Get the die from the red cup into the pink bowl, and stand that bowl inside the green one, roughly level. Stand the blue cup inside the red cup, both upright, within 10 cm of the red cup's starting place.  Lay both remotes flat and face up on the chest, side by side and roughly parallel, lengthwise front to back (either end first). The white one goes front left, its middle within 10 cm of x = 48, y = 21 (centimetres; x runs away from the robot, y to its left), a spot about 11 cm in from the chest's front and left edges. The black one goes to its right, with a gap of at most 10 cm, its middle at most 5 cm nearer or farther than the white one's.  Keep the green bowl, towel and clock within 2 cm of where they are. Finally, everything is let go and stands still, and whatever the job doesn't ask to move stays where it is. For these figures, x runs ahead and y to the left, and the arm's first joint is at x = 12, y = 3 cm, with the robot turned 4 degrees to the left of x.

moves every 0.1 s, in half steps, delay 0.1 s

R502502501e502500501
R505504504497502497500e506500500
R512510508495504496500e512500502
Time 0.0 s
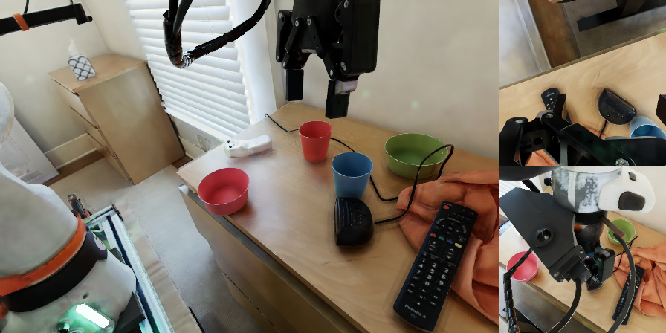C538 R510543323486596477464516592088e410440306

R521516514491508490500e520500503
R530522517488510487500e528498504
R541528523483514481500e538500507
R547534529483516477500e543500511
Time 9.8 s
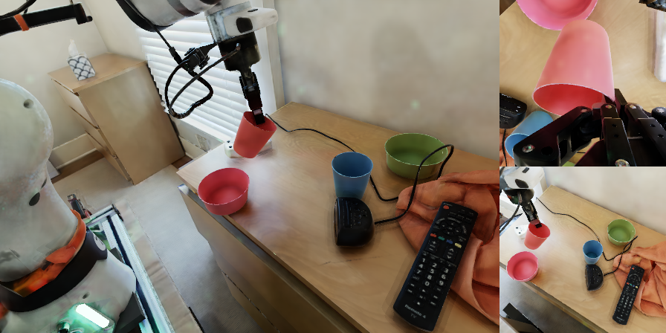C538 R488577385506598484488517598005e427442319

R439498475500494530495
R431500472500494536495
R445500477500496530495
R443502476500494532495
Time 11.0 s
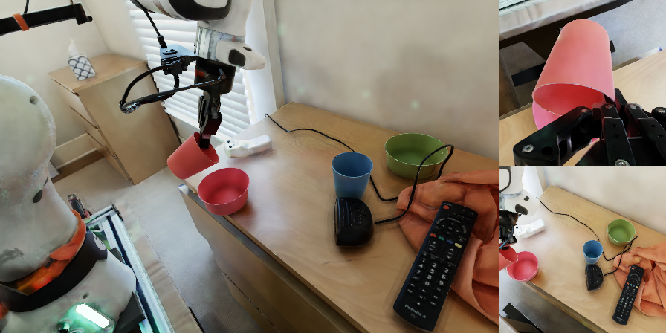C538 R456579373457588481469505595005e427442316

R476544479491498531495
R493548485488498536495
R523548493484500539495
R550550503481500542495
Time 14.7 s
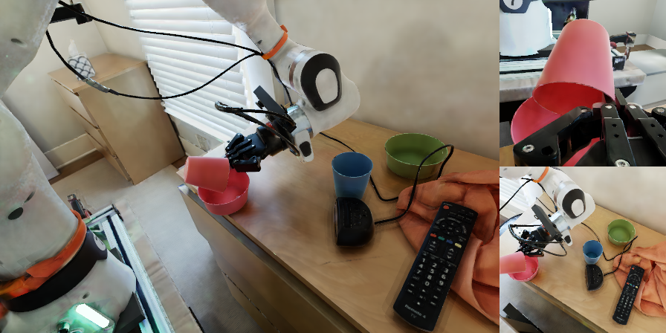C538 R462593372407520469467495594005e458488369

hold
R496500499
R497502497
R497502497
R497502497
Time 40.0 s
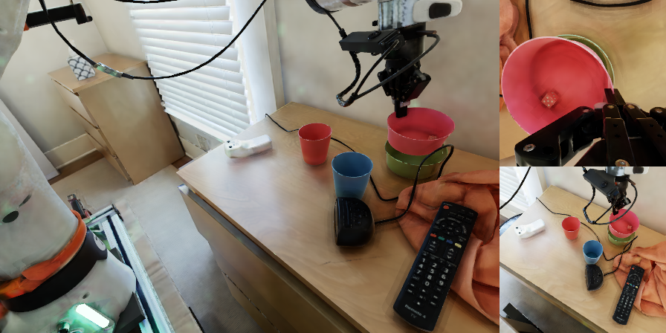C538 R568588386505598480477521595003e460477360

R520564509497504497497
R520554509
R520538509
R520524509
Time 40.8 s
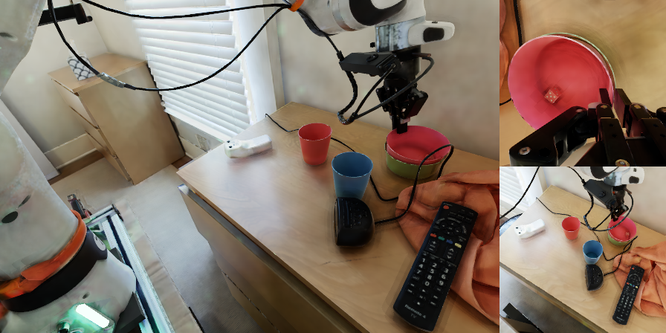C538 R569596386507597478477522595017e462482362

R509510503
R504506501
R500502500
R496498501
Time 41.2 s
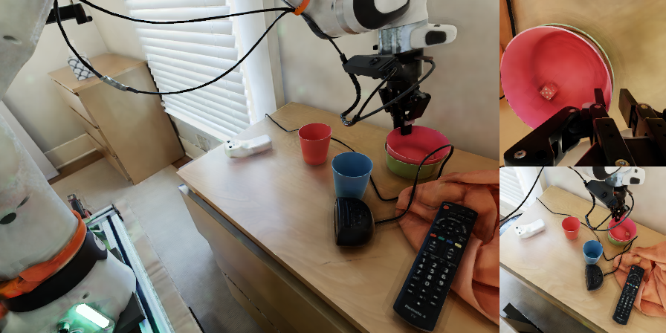C538 R571598387507597479479522595022e464484362

R494496500
R492496497
R492496497
R493474502
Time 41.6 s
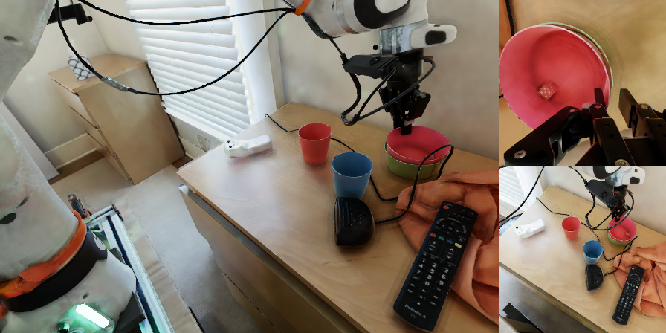C538 R571598387507597478479523595022e464485362

R494452506
R475436500
R456426487502500501500
R431436467502500501505
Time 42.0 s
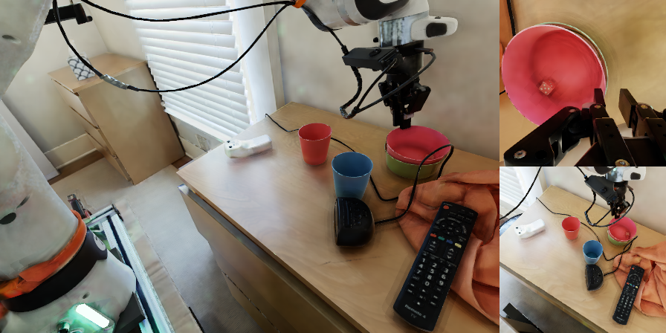C538 R571594389506598479479521595022e463482361

R410450449502500501505
R409466445
R404476441504498499500
R402484441505496498500
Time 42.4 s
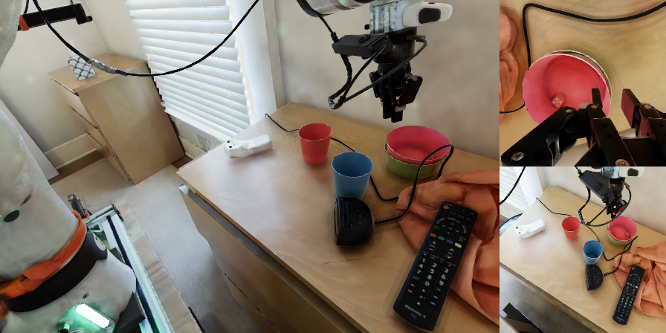C538 R561586384503598481480519596027e457472357

R403488439505496498500
R397486437507496498508
R396486439507496498508
R401486442508496496507
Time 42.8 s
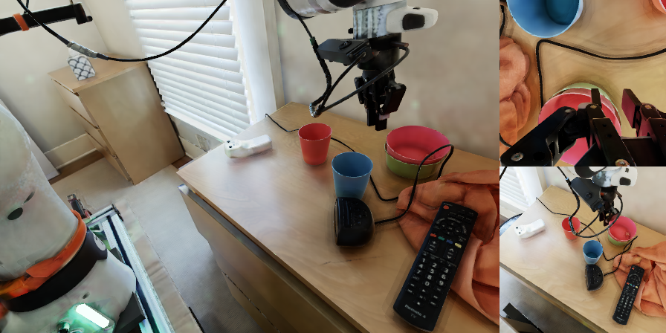C538 R550586377501599483480517596035e451462351

R420488455506496496500
R428488462506496496500
R437490468506496496500
R445492470506496496500
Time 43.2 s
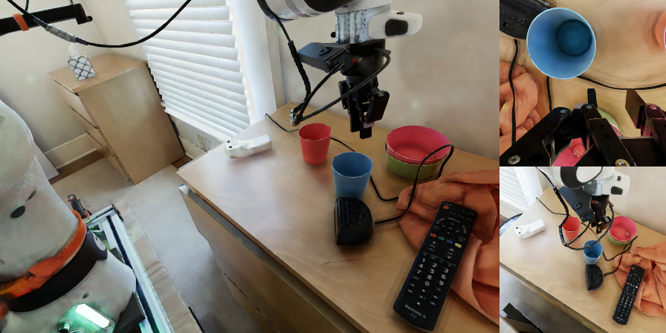C538 R541584372501599485479515597035e446456346

R452494473504496495500
R458494475504496495500
R463496479504496495500
R466496482504496495500
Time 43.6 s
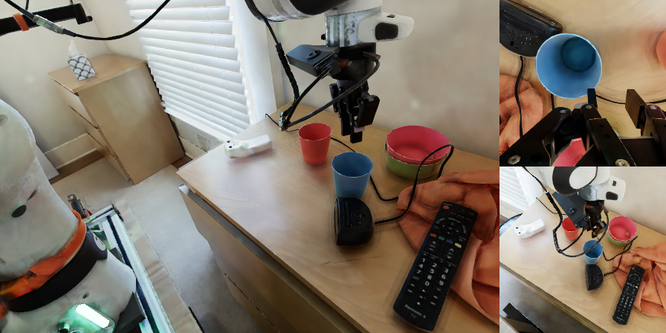C538 R536584369500599486479513597035e443453341

R468496483503496492500
R470496483503496492500
R472496484502496494500
R477496488502496494500
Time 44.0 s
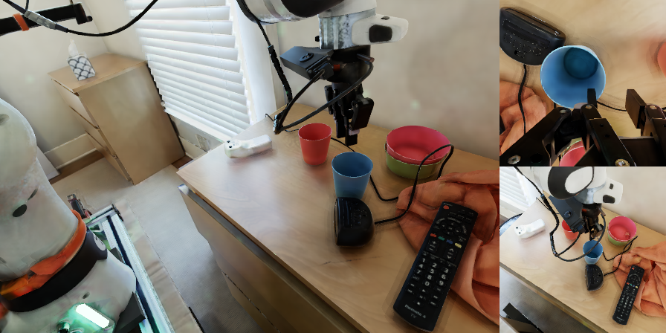C538 R533584367500599487479513597035e442451339

R482496490502496494500
R486498493502496494500
R489500494502496494500
R489500494502496494500
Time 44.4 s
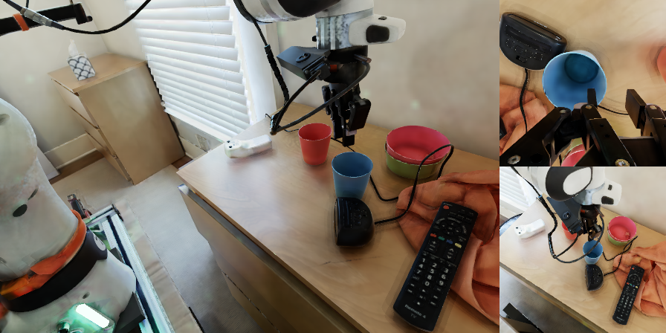C538 R532583366500599487479512597035e441450337

R489500494502496494500
R489500494502498494500
R491498497
R494498498
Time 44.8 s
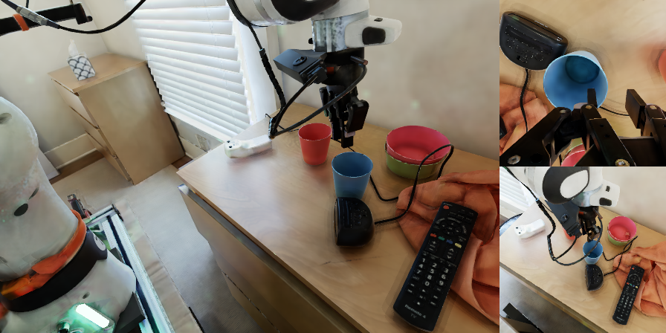C538 R531584366502599488478512597035e440449336

hold
hold
R504500499
R504502499
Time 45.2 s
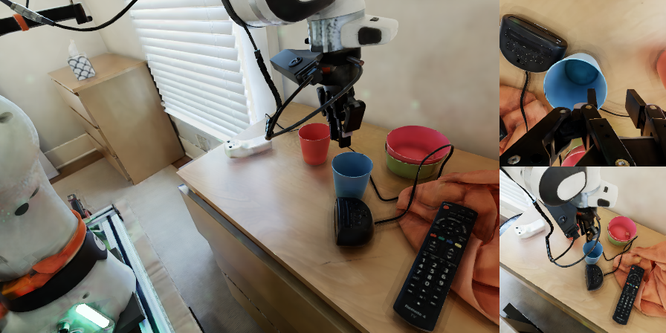C538 R530583366503599489478512597035e439449335

R504502499
R504502501
R504502501
R504502501
R504502501
R504502501
R504502501
R504502501
R504502501
R504502499
R504502501
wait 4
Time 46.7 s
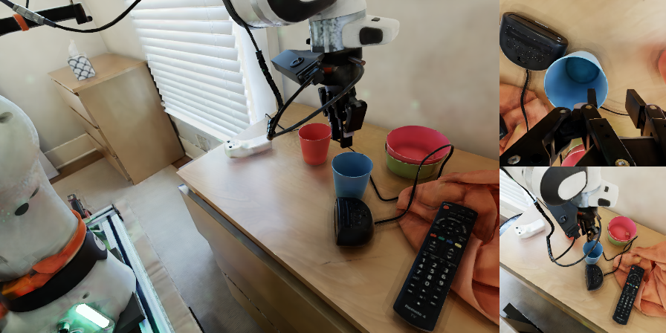C538 R531583366503599488478512597035e440449336

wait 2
R500520500
R504542501
R501558496
R500568494
R498554493
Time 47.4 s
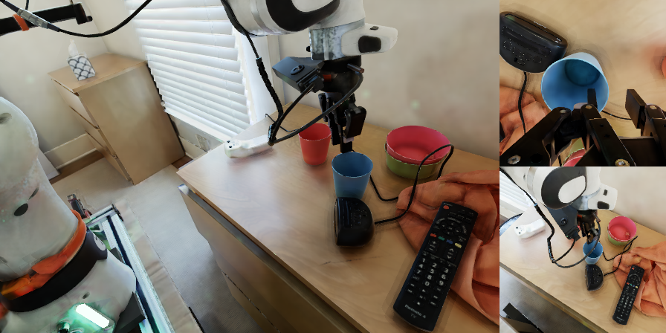C538 R531589365503599486479514597035e441451339

R498534495
R499516497506498502500
R497506501506496502500
R499502502508496503500
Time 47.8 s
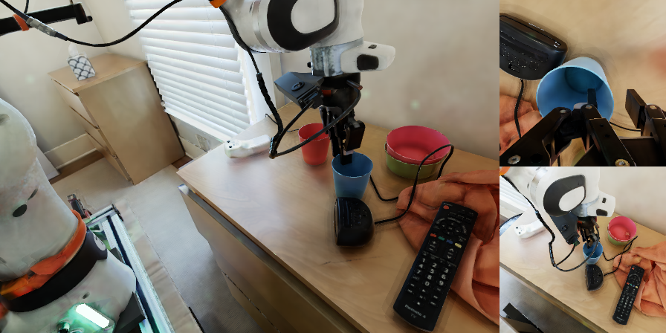C538 R531593365503599486479515597035e443453342

R497502501506496502500
R498502499504498501465
R496502501502498501465
R496500501500500500467
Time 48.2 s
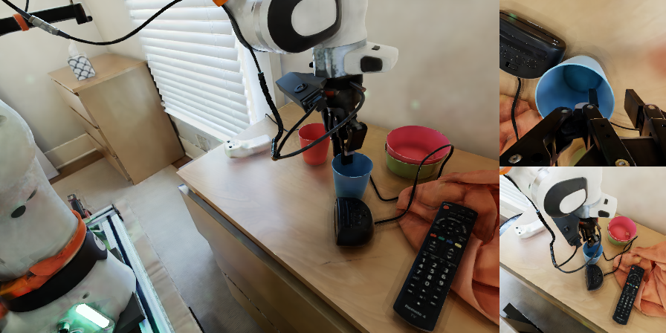C538 R531593365503599488478513597028e444453342

R496500501500500500477
R496500501500500500486
R496498501500500500495
R496500499
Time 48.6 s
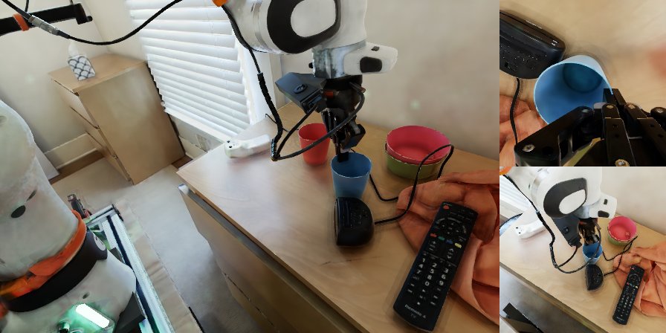C538 R531594365503599488478512597004e444453342

hold
hold
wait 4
R496476501
R494454500
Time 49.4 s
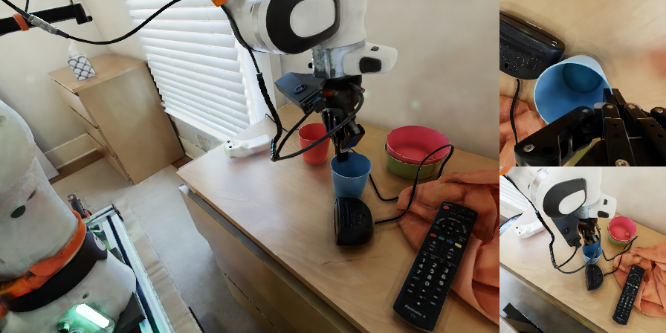C538 R531593365503599488478512597004e443452341

R492424504
R492398504
R488378517
R488366530
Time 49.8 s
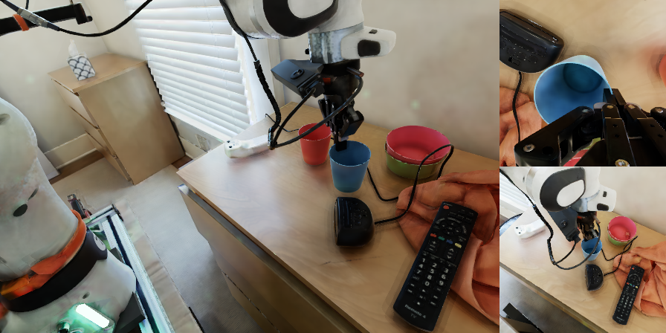C538 R530584367503599490476511596004e439449335

R485374556497506501496
R484386577496506501496
R483418585494506500496
R488446585490504499496
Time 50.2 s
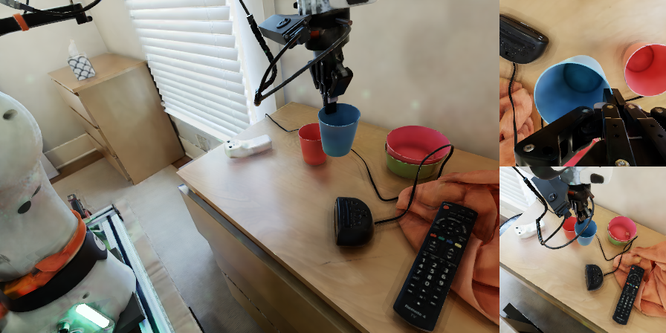C538 R526567379502600493476507597004e435445329

R493468574488504498496
R503480547487504500496
R509494535487506500496
R513504530489506500496
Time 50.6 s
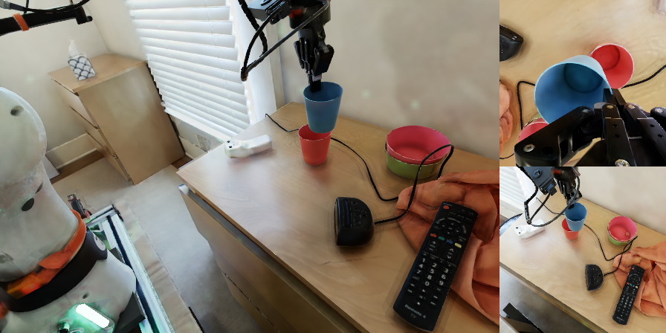C538 R522564389503600493475508597004e433445330

R512508532490506499496
R510508533492508499496
R508508532492508499496
R509506529493508502496
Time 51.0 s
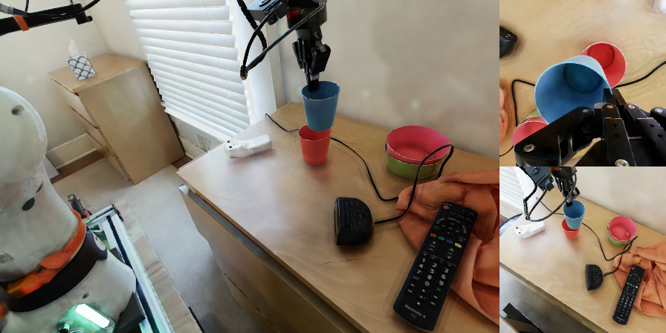C538 R522565393504600491475510596004e434447334

R510504527493506502496
R510504525494506500496
R510502525494506500496
R509502522496508501496
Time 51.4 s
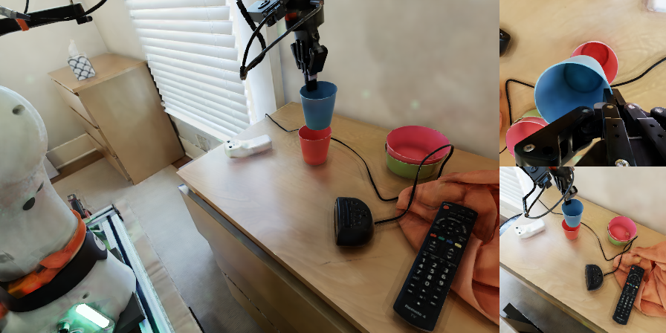C538 R521567396504599490475510596004e434447336

R511500518495508502496
R512500513495508502496
R512498508496506501496
R511498506494506500496
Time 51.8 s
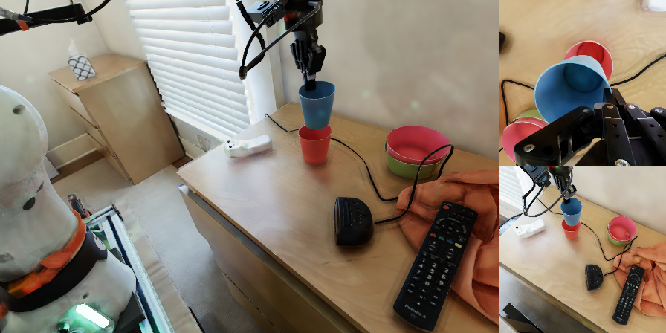C538 R521567397503599491476510596004e434448337

R511496506494506500496
R511496506494506500496
R509498505495506502496
R507500505
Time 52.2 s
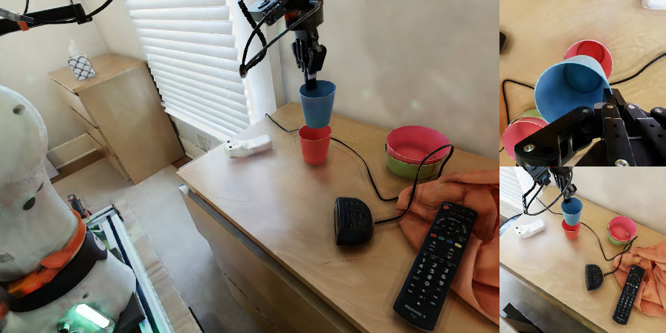C538 R522567398503599490477511597004e435448338

R506500502
hold
hold
hold
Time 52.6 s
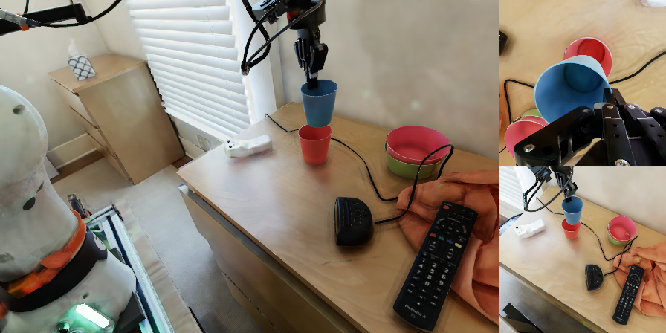C538 R523567398502599488478513597004e435449340

R499498497
R499498496
hold
hold
hold
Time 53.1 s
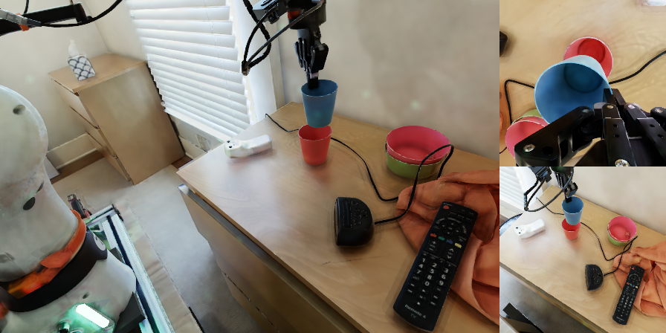C538 R523567398502599488479513597003e435449340

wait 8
R496500499
hold
hold
hold
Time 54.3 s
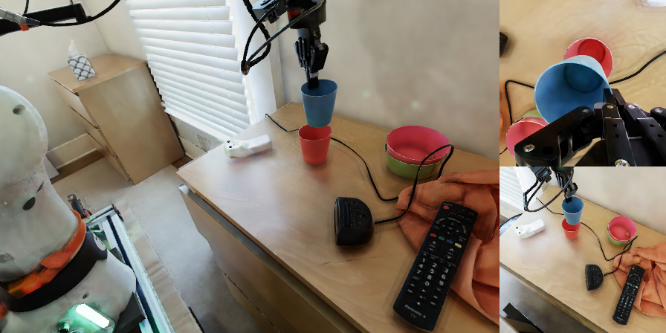C538 R523566398502599488479512597003e435449340

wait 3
R495518507499500497496
R491534514497500497496
R494552513
R502566511498502495496
R511576510500504494496
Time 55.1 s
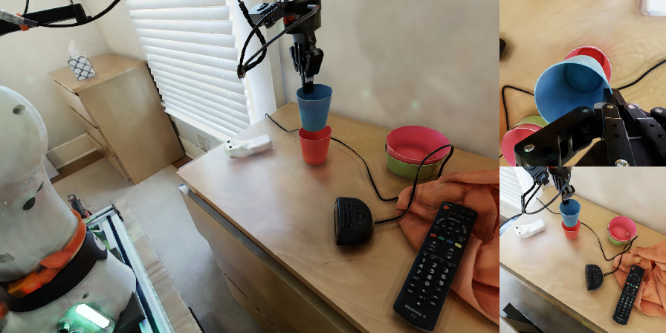C538 R520570398501599487477513596003e435449340

R516580510500504494496
R518582510500504494496
R520580509500502494496
R520570509500502494496
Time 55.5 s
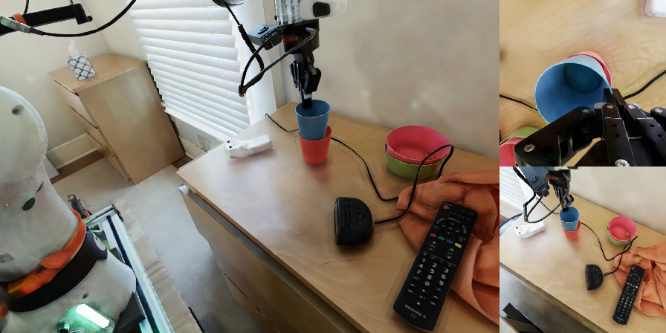C538 R519581398501599486478513597003e437452345

R520558509
R518540508
R518526508
R518518508502500494519
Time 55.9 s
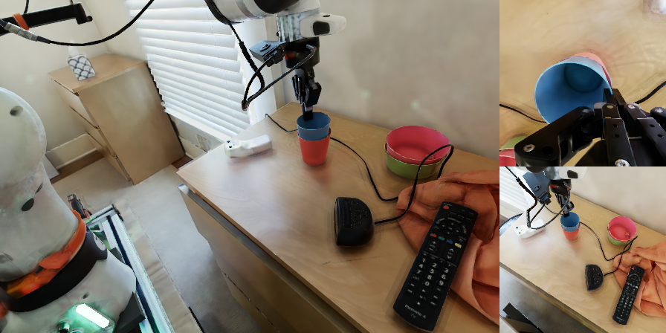C538 R519586398501599486479514597003e438455349

R518514508502500494519
R518512508502500494517
R514512507501500496509
R509510505
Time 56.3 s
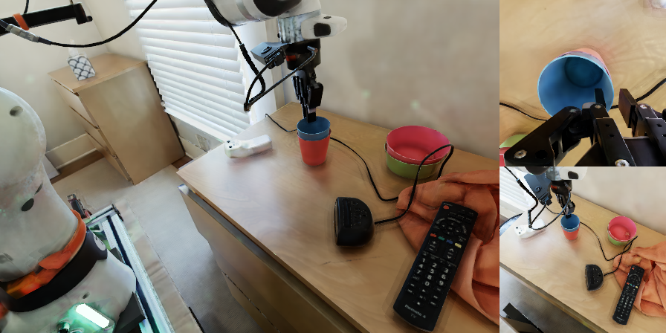C538 R521587399503599487479514597022e439455350

R507506505
R505502504
R503498503
R503496503
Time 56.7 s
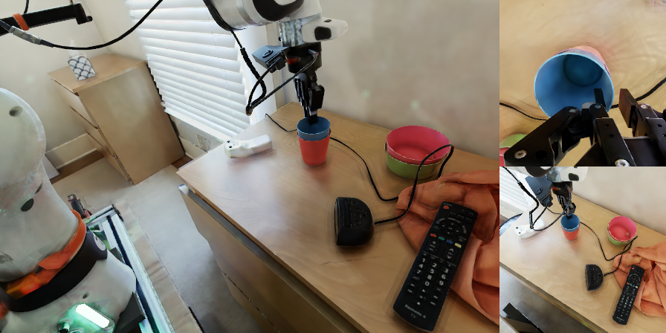C538 R522588399504599487479514597022e439456350

hold
hold
R497476501
R494454504
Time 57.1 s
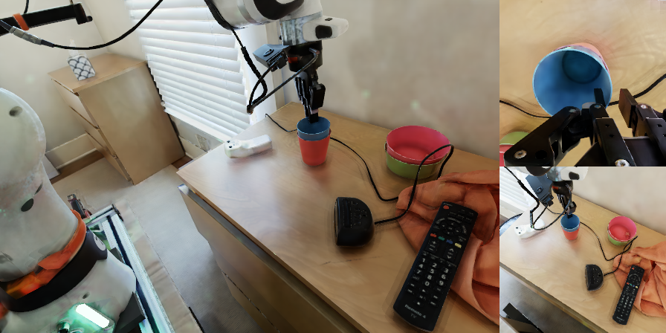C538 R522588400504599487479514597022e439456350

R468444508502498501507
R439440506502498501507
R408456502503498499517
R388476493503498497512
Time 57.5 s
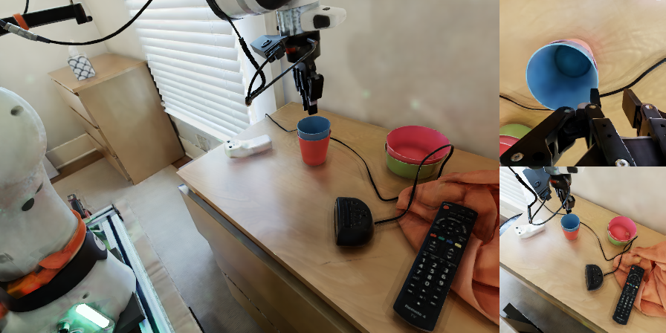C538 R519582404505599490478511597031e437453347

R390490487503500497510
R391504485505500493513
R393510486507500492512
R394514489507500492510
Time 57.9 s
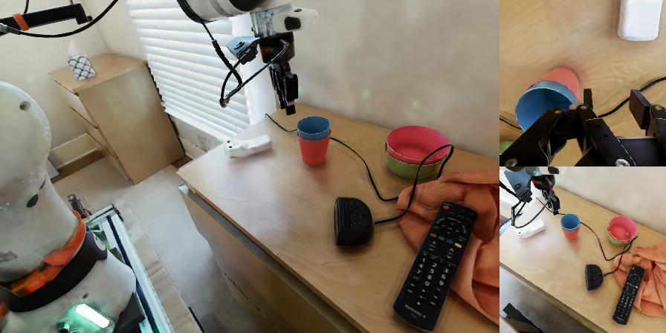C538 R507583405506599492476509597047e433450343

R391518490509500493514
R391520490509500493512
R393520490510500491511
R393524490509500493513
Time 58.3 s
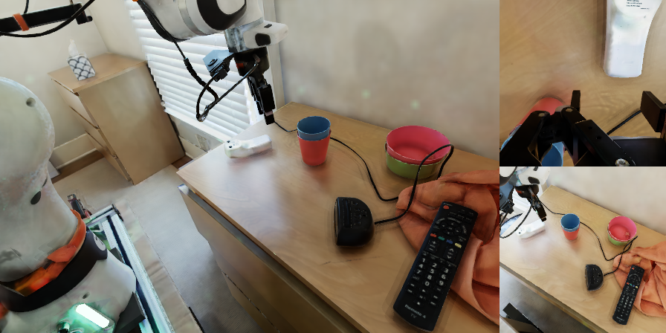C538 R493587406509599495475507597064e429447339

R393526492509500493512
R401526493509500493510
R423518490508500494500
R434516490508502496511
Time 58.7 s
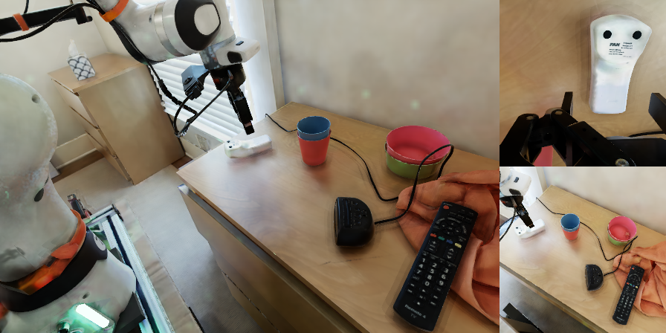C538 R479593407513599499474504597077e427446338

R444512489507502498511
R448510490505502498510
R450508491505500498500
R454508492
